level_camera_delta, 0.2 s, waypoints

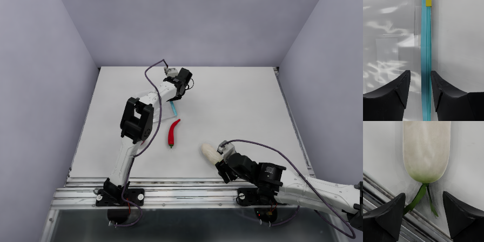R 192 824 234, -42 76 49, 76 0 65, 59. L -67 810 623, -33 74 58, 93 15 33, 33. Camera 856, 0 86 50, 100 0 0

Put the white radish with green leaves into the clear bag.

R500498502502502501484 L502512498499499500499
